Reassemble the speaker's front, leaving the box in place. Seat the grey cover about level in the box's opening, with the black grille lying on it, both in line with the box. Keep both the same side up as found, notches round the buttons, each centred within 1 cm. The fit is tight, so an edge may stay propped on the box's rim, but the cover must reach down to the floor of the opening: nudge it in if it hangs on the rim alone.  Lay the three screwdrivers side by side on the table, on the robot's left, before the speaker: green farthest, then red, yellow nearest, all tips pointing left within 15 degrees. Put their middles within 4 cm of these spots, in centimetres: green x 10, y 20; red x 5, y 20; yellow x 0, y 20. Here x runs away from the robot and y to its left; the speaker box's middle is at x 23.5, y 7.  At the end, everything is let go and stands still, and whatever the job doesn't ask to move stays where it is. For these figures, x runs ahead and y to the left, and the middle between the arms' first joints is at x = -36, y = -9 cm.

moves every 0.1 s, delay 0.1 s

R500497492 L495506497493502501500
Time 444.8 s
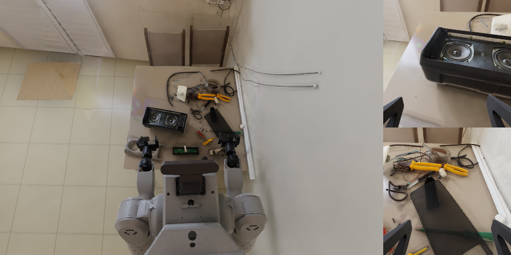C571 R561806345498535594600498502089e560796185 L432810339494538592600502506089e447796181

R498494483 L491513495485504501500
R497494477498500500500 L486514494482505502500
R497496476 L485510497483505502500
R497495478 L488510497483506502500
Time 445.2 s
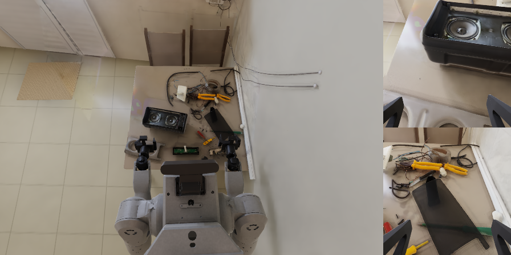C571 R561803339498536593600498503089e561793180 L428816335497557582600503502089e440797183

R498495478499499501500e504486478 L488511496482506502500
R498496477e505485477 L486512494482506502500
R499498485 L490507498489504502500
R498497485 L490512494485505502500e363453533
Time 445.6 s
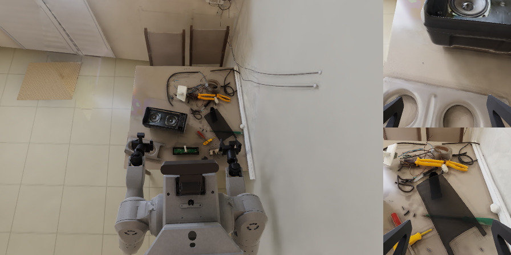C571 R561800331497537593600498504089e562788172 L424818334501571571600503496089e424796189

R498495483499500501500 L484519490478506503500e348436549
R498493478 L477524487472508505500e339421564
R498495477498500501500 L472527484466509506500e336407580
R497495477 L466530481461510507500e336393594
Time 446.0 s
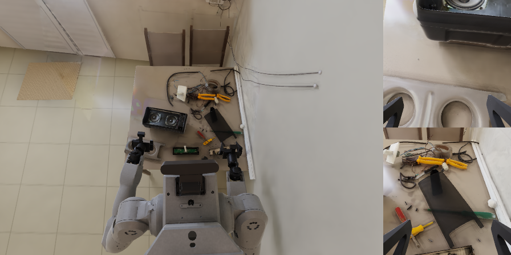C571 R561798325497537593600498504089e562784166 L425820334504574567600501493089e406792192

R497494477 L461535478457510508500e339381607
R498495477498500501500 L455538475452510510500e345370619
R498496479 L449541474456508511500e361374611
R498496482 L443541473460506512500e376378601
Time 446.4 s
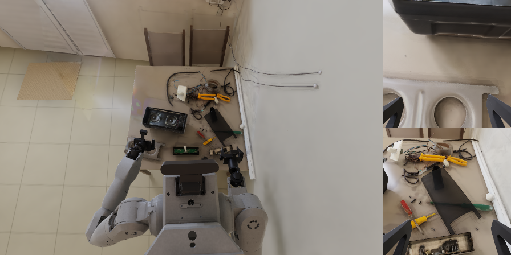C571 R561795317497539592600499504089e562777158 L428822335511581558599497485089e387784201

R498499490 L437537473464504513500e390382591
R499501496 L434532475468501513500e403387580
L434526476472499513500e416394570
R499499496 L434524479477498512500e429404560
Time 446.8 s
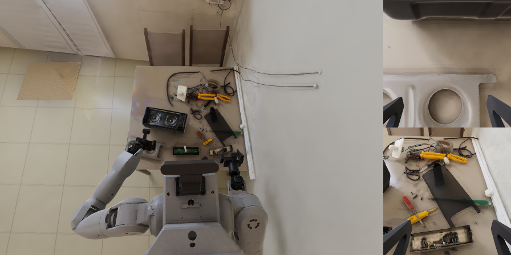C571 R561794312497540592600499504089e562773153 L430828333515589543597494477089e370772215

R498499495 L436519482481497511500e441414550
R499499493 L441517486485496510500e454427540
R499498492 L449514491490496509500e466441532
R499498492 L460510496494496507500e477457523
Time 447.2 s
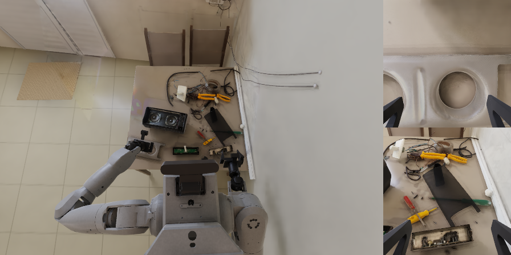C571 R561793311497540592600499504089e562771152 L423834328511595529597495477089e357757226

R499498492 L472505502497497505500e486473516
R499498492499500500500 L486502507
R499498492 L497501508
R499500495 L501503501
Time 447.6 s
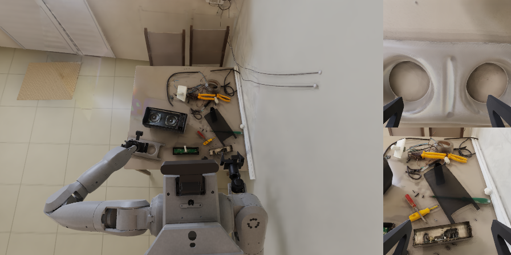C571 R561792308496540592600499504089e562769150 L414837327505597525598500481089e352747231

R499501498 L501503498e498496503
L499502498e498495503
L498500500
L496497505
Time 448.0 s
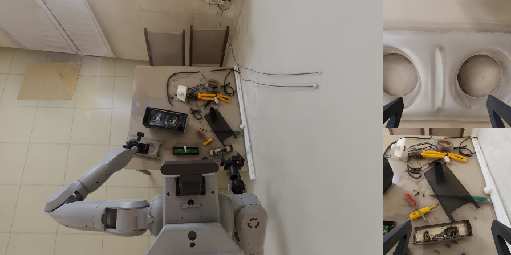C571 R561792307496540591600499504089e562767149 L415839326506597524598499481089e352747232

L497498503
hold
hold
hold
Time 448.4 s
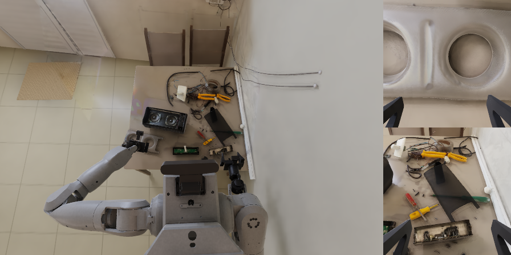C571 R561792307497540591600499504089e561767149 L414838328505597526598500481089e352747232

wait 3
L496506513502501499500
L492511525504502499500
L490509524504501501500
L497509520503501499500
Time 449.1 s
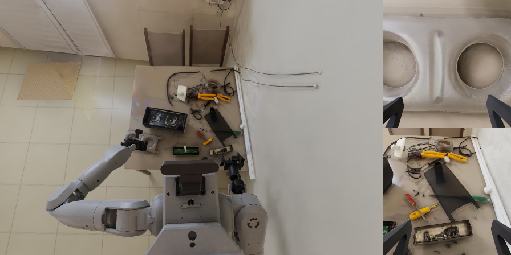C571 R561792307497540592600499504089e561767149 L411840333505596528598501479089e353748234

L499511516503501498500e503502512
L496513516e502501513
L497504513
L497500514
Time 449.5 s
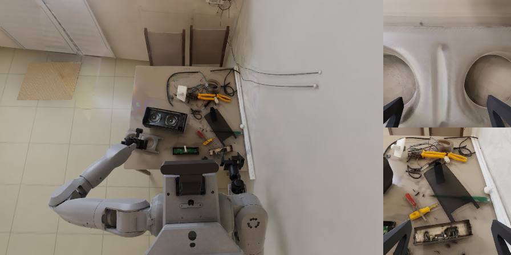C571 R561792307497540592600499504089e561767149 L410846337508595529597499478089e354750237

L500505507
L503510501
L503511498e501500504
L502510498e500498505
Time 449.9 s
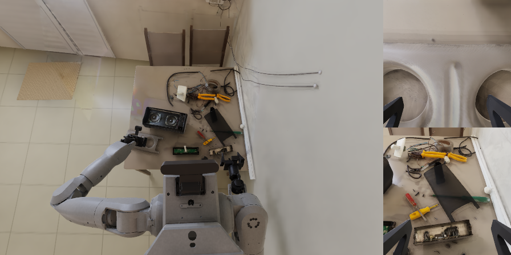C571 R561792307497540592600499504089e561767149 L409847341507595532598500478089e355751239

L501506502
L498501508
L500503505
L502503501501501499460
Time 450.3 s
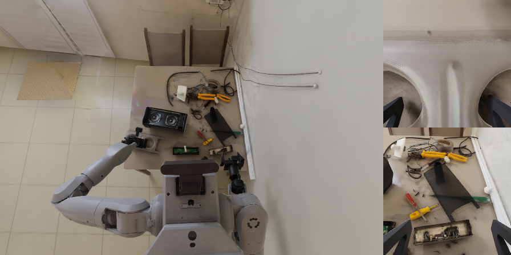C571 R561792307497540592600499504089e561767149 L409851340507595531598500478089e355751240

L504501500501501499460
L501500499500500500467
L501500499500500500480
L501500500500500500480
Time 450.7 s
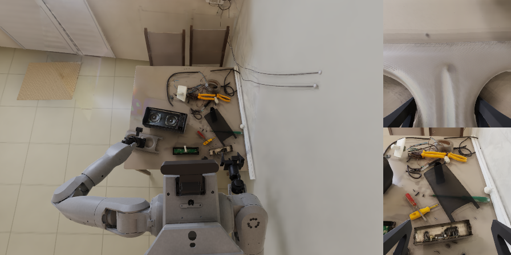C571 R561792307497540592600499504089e561767149 L409851340508594532597500477061e355752240

L501501500500500500480
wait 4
L501491500
L501482500
L500462500
L495446502500499502490
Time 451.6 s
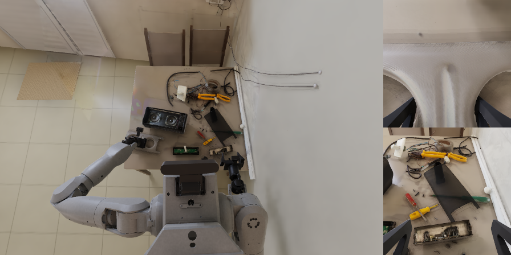C571 R561792307497540592600499504089e561767149 L411847339509595531597498477061e354750239

L494438505
L497439506
L505449507499501501490
L510457510
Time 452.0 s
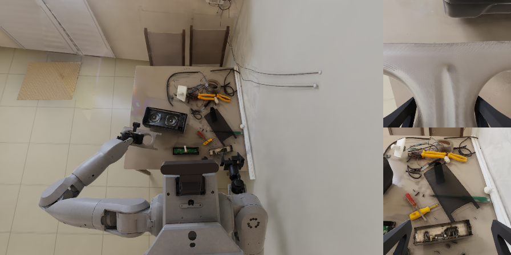C571 R561792307497540592600499504089e561767149 L411825340507595530598500479061e350740239

L520467518500500501490e504500521
L528474521e509507527
L532482525499500501490e514514534
L537483531e519519538
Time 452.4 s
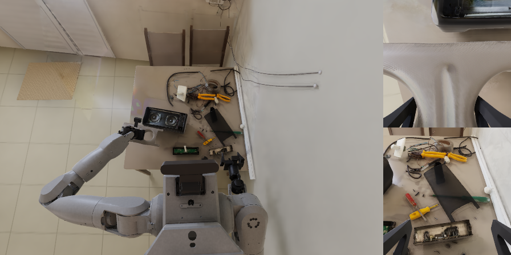C571 R561792307497540592600499504089e561767149 L416815344504596527598501479061e351740245

L533486531e517515535
L531490528501500500490
L528493526
L526495524500500500490
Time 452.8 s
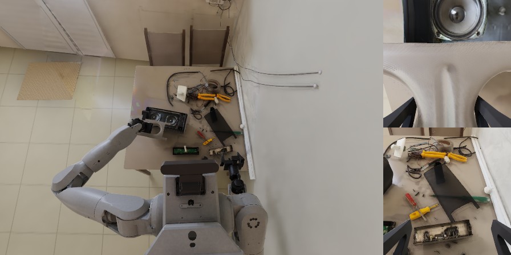C571 R561792307497540592600499504089e561767149 L428811355504596527598502480061e357746258

L531497522e517502535
L532496523499500500490e518495539
L527492528e516486543
L528489535501499502490e518482547
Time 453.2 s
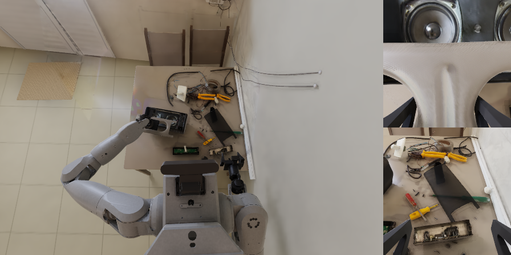C571 R561792307497540592600499504089e561767149 L438814360504597523598501479061e363749268

L530490533e519481546
L529492529e519482542
L520493522e513483532
L514496519e510486524
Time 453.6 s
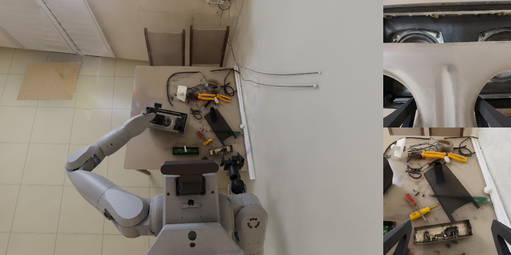C571 R561792307497540592600499504089e561767149 L446813368502597523598502479061e367744281

L509499516
L505503512
L504503506e503488511
L503505501e501483511
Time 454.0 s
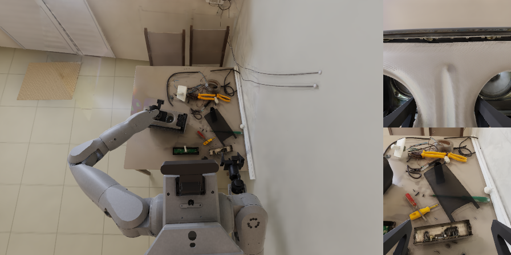C571 R561792307497540592600499504089e561767149 L449814373502597525598503479061e370741287

L502503503
L501495512
L501500509e503489509
L502506502e502489509
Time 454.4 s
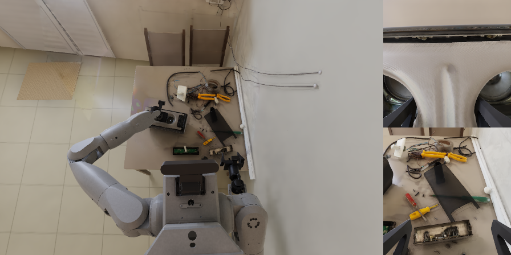C571 R561792307497540592600499504089e561767149 L450817373502597524598503479061e371738290

L501502504
L501495507
L500498503
L499498502
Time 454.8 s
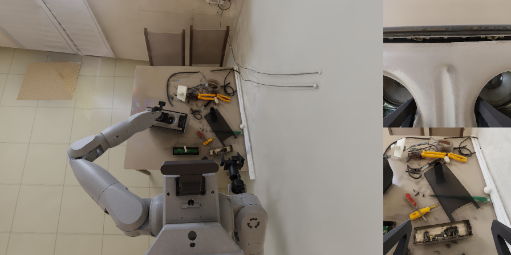C571 R561792307497540592600499504089e561767149 L451819373503597524598503480061e371736292

L499498501
L499498501
L499499502
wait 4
L501506501499500500490
L502511503498501501490
L502511502
L505510501
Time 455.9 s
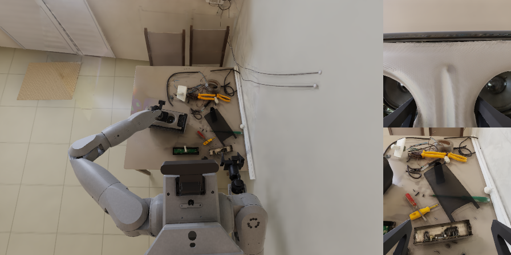C571 R561792307497540592600499504089e561767149 L450820376502597524598503479061e372736293

L504509501
L502507502
L502508500501500498490
L502509499504500497490e497502496
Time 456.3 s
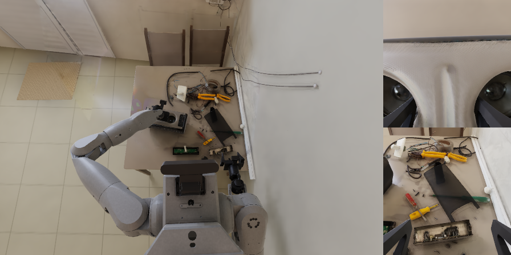C571 R561792307497540592600499504089e561767149 L452822377502597524598503478061e374737294

L501507499504499497490
L499506499504499498490
L500506499504500498490
L499506498
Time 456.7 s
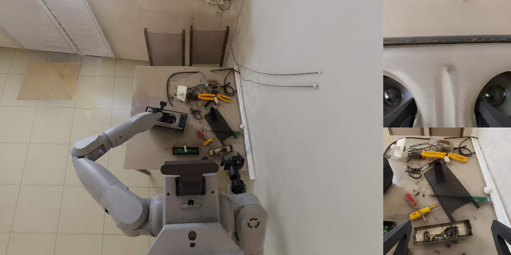C571 R561792307497540592600499504089e561767149 L452824377506596529598501478061e373738293

L499504498
L500502498
L500502498
L500502498
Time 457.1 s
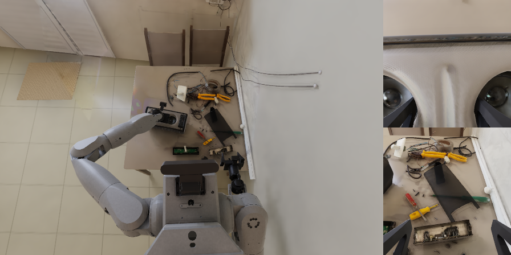C571 R561792307497540592600499504089e561767149 L452825376506595530598501478061e373739292

L500502498
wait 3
L500499500
L500499500500500500518
L500499500500500500518
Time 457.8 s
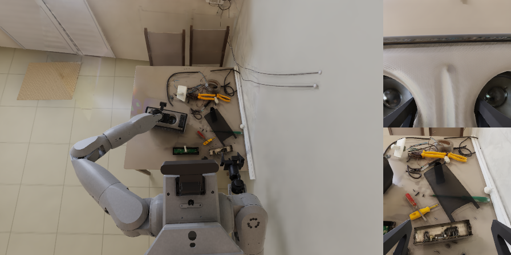C571 R561792307497540592600499504089e561767149 L452825376507595531598500478061e372739292

L500500500499500500514
hold
hold
hold
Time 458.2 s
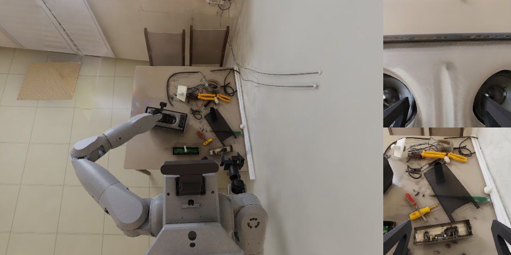C571 R561792307497540592600499504089e561767149 L453825376507595530598500478076e372738292

hold
L499492500
L499484500
L504469499501499499500
L507456500
L519465494503496497492
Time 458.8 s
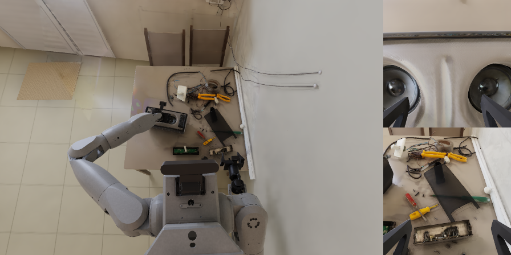C571 R561792307497540592600499504089e561767149 L453821375506595529598500479076e371737291

L528479489505493495492
L527492486503495495495
L529500479501496496492
L530497481502493496492
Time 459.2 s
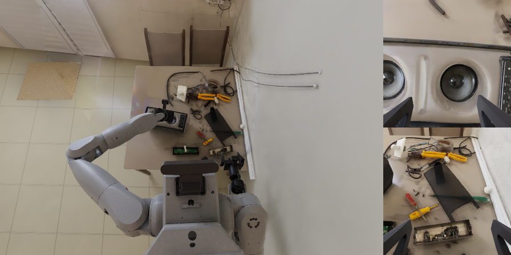C571 R561792307497540592600499504089e561767149 L462808373509593536599496487067e371735292

L530494484503494495500
L534493484503495494493
L533493484504494495492
L528491488503495496500
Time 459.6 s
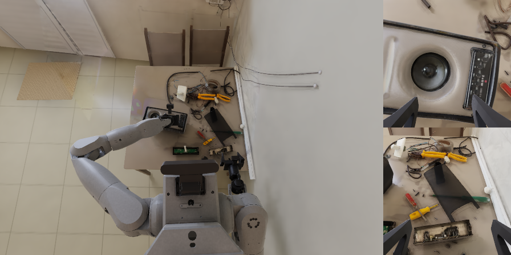C571 R561792307497540592600499504089e561767149 L472808367511591540599490496057e373737294

L532484493505495495492
L534487492506493495492
L526495489504495496500
L531496488504496495492
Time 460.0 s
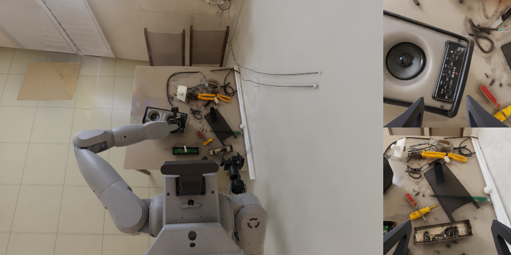C571 R561792307497540592600499504089e561767149 L484806361512588546598484506045e379728303

L531502486504492494492
L521505488502495497500
L527505487501496496500
L529506490501493495500
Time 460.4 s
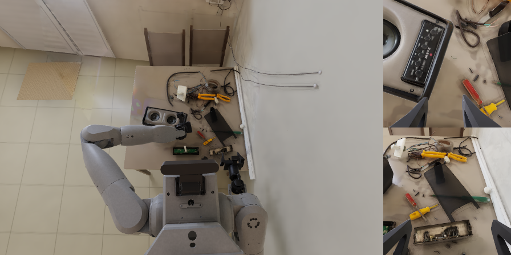C571 R561792307497540592600499504089e561767149 L495808355513585550596477514037e387728309

L523508490500495497500
L525514486498496497500
L525519487498493495500
L520520489498494496500
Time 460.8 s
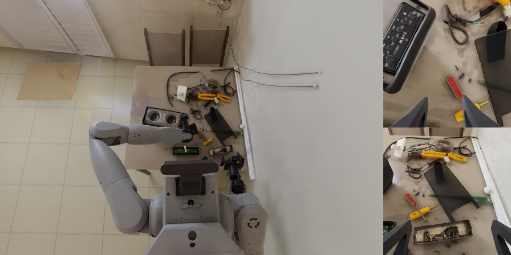C571 R561792307497540592600499504089e561767149 L504811353514584552593471522037e394731313

L520524486497495496500
L520527487497493496500
L518525490498493496500
L520527487498494496500e515538488
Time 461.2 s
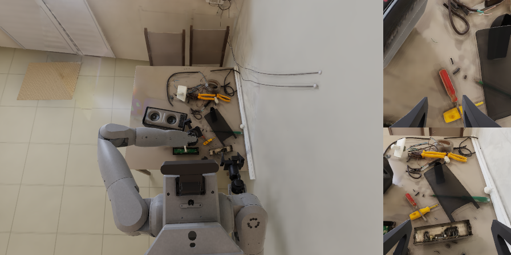C571 R561792307497540592600499504089e561767149 L510819350513585551589467531037e400738314

L520525487498494496500e513541485
L517527489498494496500e513539484
L510522488497497498500
L507517490497497498500
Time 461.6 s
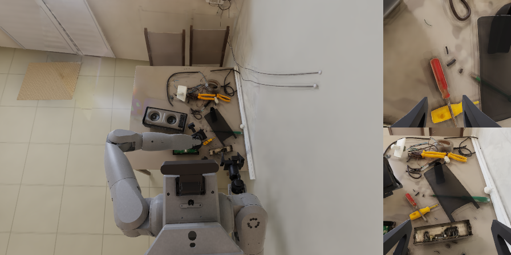C571 R561792307497540592600499504089e561767149 L518829346514585550585463539037e406752310

L508511496499496498500
L508508500500496498500
L510508496e506518490
L507507496500499498500e504518488
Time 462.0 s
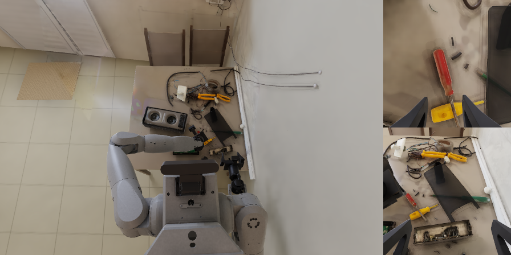C571 R561792307497540592600499504089e561767149 L520833345514586550582462543037e409757307

L504511493499498499500
L503511493
L504507497499498499500
L506505497e504511493
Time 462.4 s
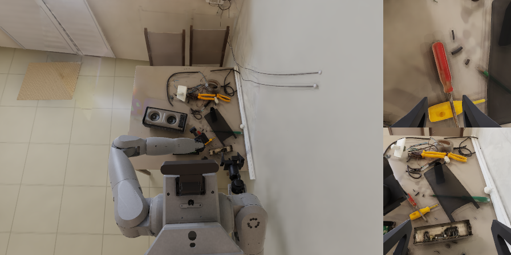C571 R561792307497540592600499504089e561767149 L522836343514586550581461545037e410762304

L503503498e502509494
L501502498
L500503496
L500501498
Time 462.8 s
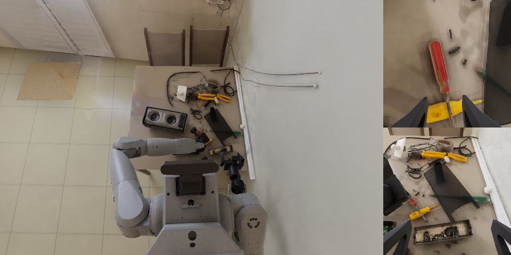C571 R561792307497540592600499504089e561767149 L523837344514585550579460546037e411764303

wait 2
L501511504
L501519508
L500521509e503523480
L499514506499501500500e500524478
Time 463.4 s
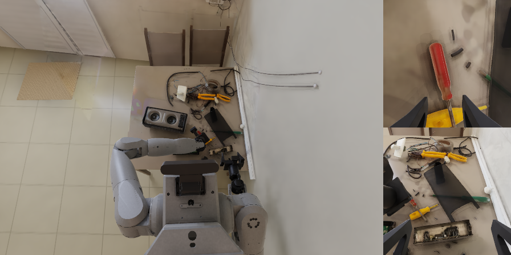C571 R561792307497540592600499504089e561767149 L523841346514586550580460545037e412766302

L500513503e501520481
L499516499
L499512503
L501507506
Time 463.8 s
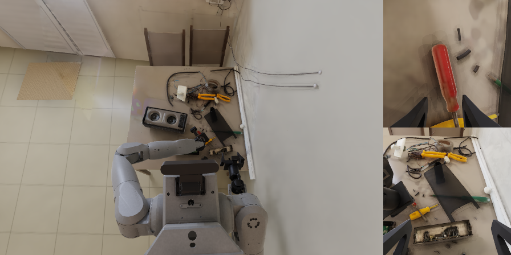C571 R561792307497540592600499504089e561767149 L523847347514587548580461546037e413773296

L503504506e504509493
L503504505e504510491
L502506504
L501510497
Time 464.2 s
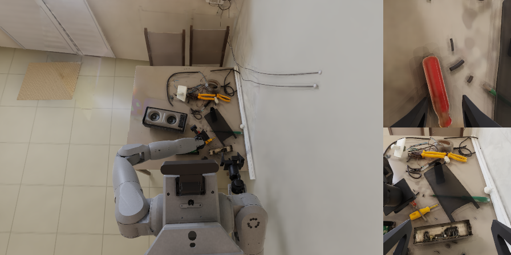C571 R561792307497540592600499504089e561767149 L524846351515585550580459545037e414775294

L501505499500500500464
L502500501501500500464
L501499501501500500479
L500499501500500500482
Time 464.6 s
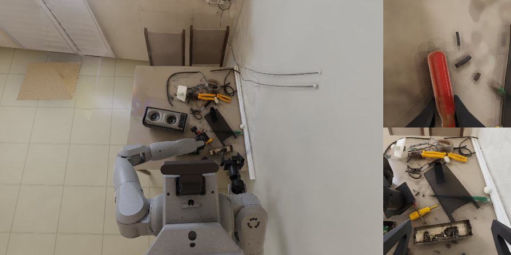C571 R561792307497540592600499504089e561767149 L524849350515586549580460545019e415776293

L499500501500500500482
L499499501501500500482
hold
hold
hold
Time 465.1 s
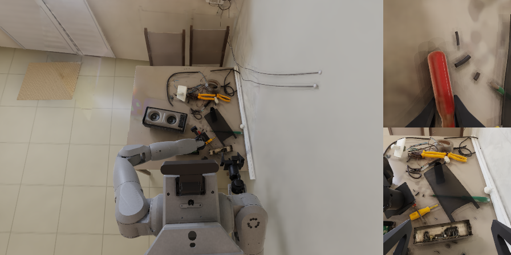C571 R561792307497540592600499504089e561767149 L524849350515586549580460545019e415776293

hold
L500491500
L500483500
L496470499500502500490
L492461500501504500490
L481467499502511502490
